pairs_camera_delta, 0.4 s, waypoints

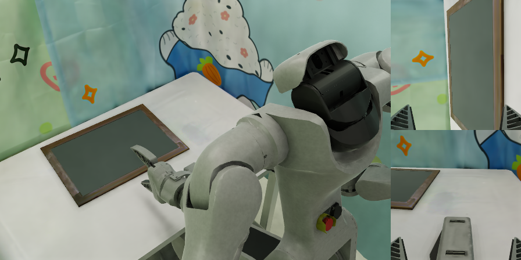R 173 56 1278, -64 -18 75, 72 -46 51, 118. L -153 100 1133, -56 -22 80, 19 90 39, 101. Camera 961, 0 -74 -67

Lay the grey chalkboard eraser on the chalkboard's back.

R: position x=-41 y=+0 z=+59 rotation rx=-0.4 ry=+1.3 rz=+1.1 grip=+2 | L: rotation rx=+0.0 ry=+0.1 rz=+0.0 grip=+1
